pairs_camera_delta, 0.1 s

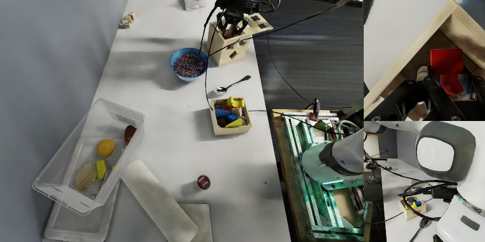R 211 -384 775, -4 58 81, -89 -39 24, 39. Camera 627, -2 -45 -89

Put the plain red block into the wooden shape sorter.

position x=+0 y=+4 z=+18 rotation rx=+1.1 ry=-0.3 rz=+0.4 grip=-38
